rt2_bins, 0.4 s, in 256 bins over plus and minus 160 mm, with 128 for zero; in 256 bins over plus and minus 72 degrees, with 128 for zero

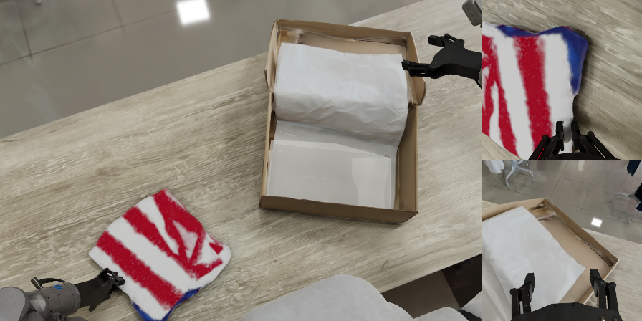R 462 -429 219, 74 32 -59, 39 -92 -2, 72. L 278 274 25, 9 -46 -89, -44 78 -45, 10. Camera 125 65 1032, 30 -11 -95, -35 -94 0

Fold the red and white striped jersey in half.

0 128 128 128 128 128 128 0 128 127 134 128 128 128 255
